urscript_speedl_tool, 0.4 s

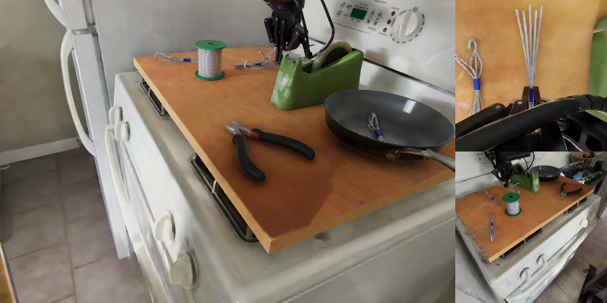R 141 223 744, 5 100 6, 51 3 -86, 8. Camera 336, 3 56 83, 100 -5 0

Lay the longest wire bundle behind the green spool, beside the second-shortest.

speedl(in_tool([-0.001, -0.001, 0.035, -0.01, 0.00, 0.05]), a=5)
rq_move(254)
